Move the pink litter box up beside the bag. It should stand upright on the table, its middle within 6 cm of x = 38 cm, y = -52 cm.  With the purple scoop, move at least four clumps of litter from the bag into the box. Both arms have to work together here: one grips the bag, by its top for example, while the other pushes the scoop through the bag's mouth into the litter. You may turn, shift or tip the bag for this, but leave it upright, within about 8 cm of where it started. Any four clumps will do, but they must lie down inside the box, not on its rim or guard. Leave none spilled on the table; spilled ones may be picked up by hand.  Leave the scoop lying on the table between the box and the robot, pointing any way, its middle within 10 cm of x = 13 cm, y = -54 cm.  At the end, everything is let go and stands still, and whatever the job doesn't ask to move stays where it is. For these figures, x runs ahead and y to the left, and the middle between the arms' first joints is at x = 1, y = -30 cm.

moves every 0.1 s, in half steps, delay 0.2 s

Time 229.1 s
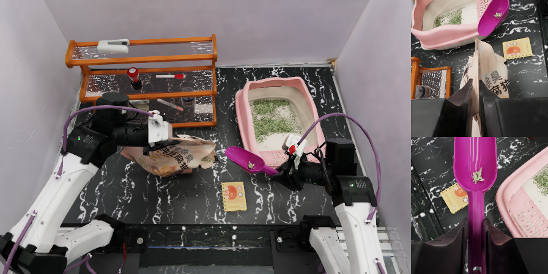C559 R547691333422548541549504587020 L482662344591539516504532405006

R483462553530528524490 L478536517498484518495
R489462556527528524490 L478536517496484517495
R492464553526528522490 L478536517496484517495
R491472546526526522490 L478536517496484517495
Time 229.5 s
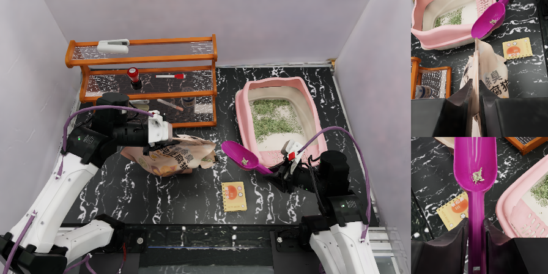C559 R543693336420533551554502584020 L482662344591539516504532405006

R491472541524524521490 L478536517498484518495
R494468541525524518490 L478536517498484518495
R495468539525524518490 L478536517496484517495
R495468537525524518490 L478536517496484517495
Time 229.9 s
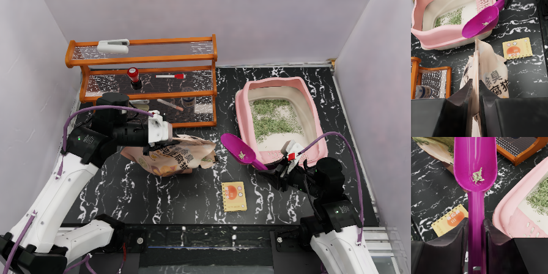C559 R540694339421523557559502581020 L482662344591539516504532405006

R500468535522522515490 L478536517496484517495
R506464530519520512490 L478536517496484517495
R510460529517518509490 L478536517498484518495
R510464523515516508490 L478536517496484517495
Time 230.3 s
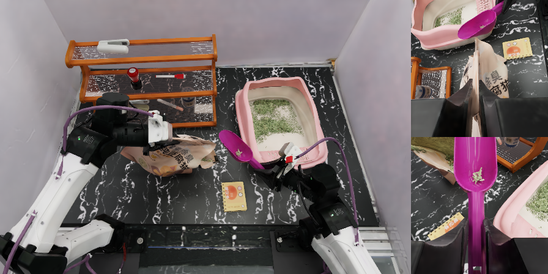C559 R537695341422516561562502578020 L482662344591539516504532405006

R508470520512512508490 L478536517496484517495
R508472517511510506490 L478536517496484517495
R506476513510508505490 L478536517496484517495
R505482509508508503490 L478536517498484518495
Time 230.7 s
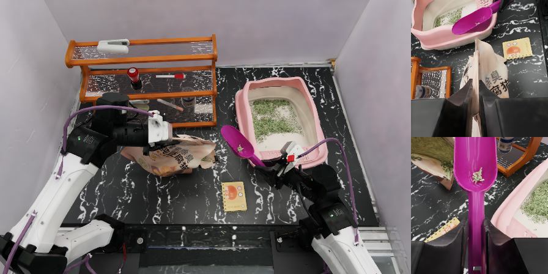C559 R538692343424513564565501576020 L482662344591539516504532405006

R503490506504504502490 L478536517496484517495
R503494503 L478536517496484517495
L478536517498484518495
R499504499 L478536517496484517495
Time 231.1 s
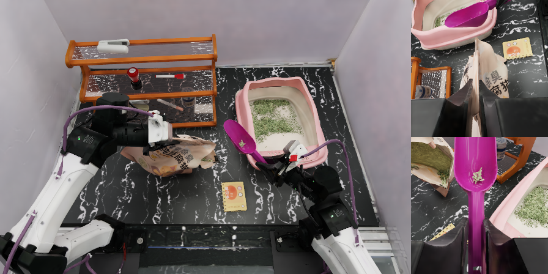C559 R539690344426508567567499574020 L482662344591539516504532405006

R499504499 L478536517496484517495
R499504499 L478536517496484517495
R499504499 L478536517498484518495
L478536517498484518495
L478536517496484517495
L478536517496484517495
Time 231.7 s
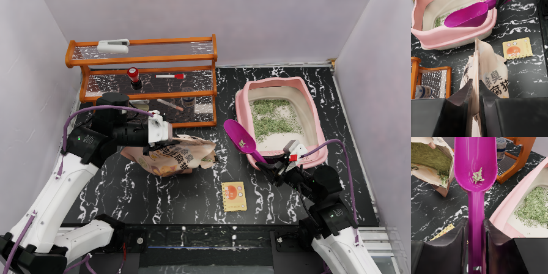C559 R538690344427509567567499574020 L482662344591539516504532405006

L478536517496484517495
R514490525500506497490 L481530509492490510495
R529482550499514496490 L483524502487496504495
R539470570500518494490 L485518495483500496495
R545454576507518496490 L479514500483500491495
R545444573514516495490 L473508506485498489495
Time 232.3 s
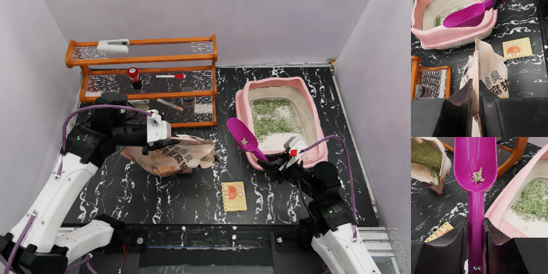C559 R542692348431514571572502570020 L481662344591538516504531405006

R547442573516516494490 L470506508485498487495
R552448572514514495490 L470506508487498485495
R556452571513514494490 L469502507490500483495
R560458569513514494490 L469500504492500480495
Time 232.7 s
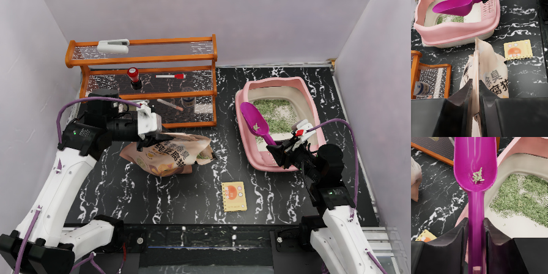C559 R550690360441519578580504560020 L477662348593534517508526404006

R537458547514508495490 L480498499495502483495
R537456547516506494490 L485484495501506480495
R543456550514508495490 L485472495507508475495
R559450565514512495490 L478460496510508469495
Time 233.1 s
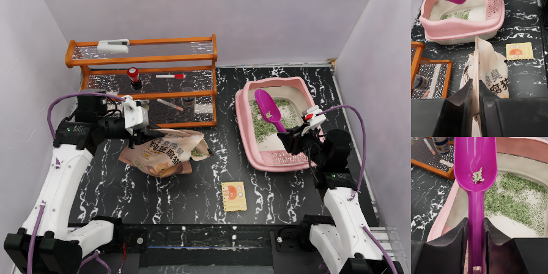C559 R559690370449522583586505551020 L471663351594528519514520403006

R544452552514508495490 L486460491511510471495
R543458550513506494490 L489446491515510472495
R544460549513506494490 L489432494520510471495
R558452564515510492490 L480420496521508467495
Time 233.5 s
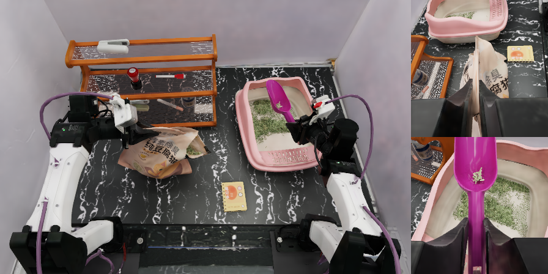C559 R567688378456524587590505544020 L466664352595522522519515403006

R543456550513508494490 L489418494524510470495
R544462549512506492490 L500406492532510476495
R551462551512508492490 L512394486542512484495
R566462564512512492490 L513382485546508488495
